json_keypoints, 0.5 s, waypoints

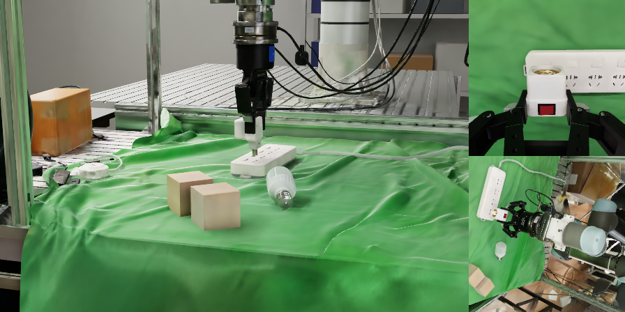R 540 -67 102, 0 -1 -100, -20 -98 1, 45. Camera 274 1268 346, 22 -95 -22, -97 -22 0
{"arm": {"points": [540.2, -65.9, 221.8, 546.8, -35.1, 101.6, 533.8, -98.2, 102.0]}}

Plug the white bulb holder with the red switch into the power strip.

{"arm": {"points": [540.4, -65.9, 215.1, 542.7, -54.9, 95.1, 537.9, -78.4, 95.2]}}
